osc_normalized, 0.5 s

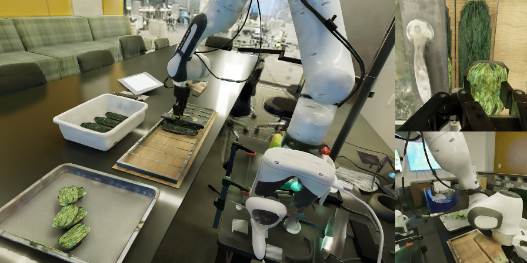R 523 -165 94, 1 0 -100, -12 99 0, 39. Camera 123 716 586, 28 -82 -50, -92 -38 12

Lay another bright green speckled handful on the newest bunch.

[-0.017, -0.010, -0.118, 0.011, -0.010, -0.014, 1.00]
